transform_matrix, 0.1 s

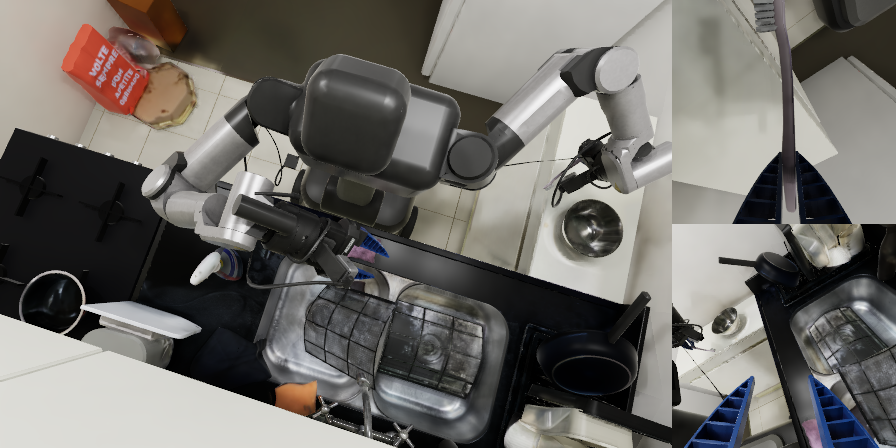R 254 86 341, 2 86 -52, 87 -27 -42, 49. L -231 583 80, -43 1 -90, -47 -86 21, 10. Camera 316 23 1099, -15 -5 -99, -30 95 0
right matrix: 0.501 0.865 0.016 0.254 0.441 -0.271 0.856 0.086 0.745 -0.421 -0.517 0.341; gripper: 0.049
left matrix: 0.773 -0.466 -0.430 -0.231 -0.511 -0.860 0.014 0.583 -0.377 0.209 -0.903 0.080; gripper: 0.010

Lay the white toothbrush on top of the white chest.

right matrix: 0.501 0.865 0.016 0.254 0.441 -0.272 0.856 0.086 0.745 -0.421 -0.517 0.341; gripper: 0.050
left matrix: 0.817 -0.418 -0.398 -0.234 -0.447 -0.894 0.022 0.586 -0.366 0.160 -0.917 0.074; gripper: 0.000
